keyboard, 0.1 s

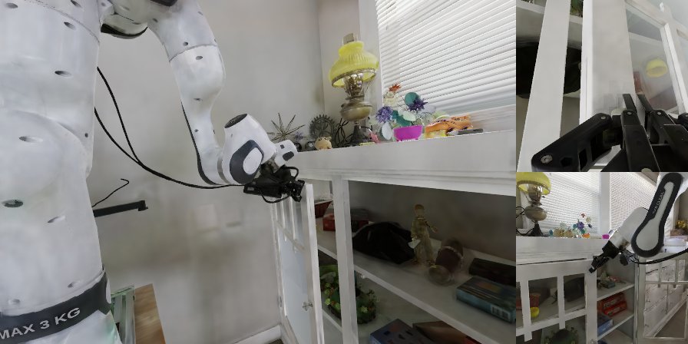R 121 147 704, 49 72 49, -69 -1 72, 9. Camera -7, -1 7 100, 100 9 0

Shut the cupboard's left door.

> d9 f3 w2 i1 l1 x1
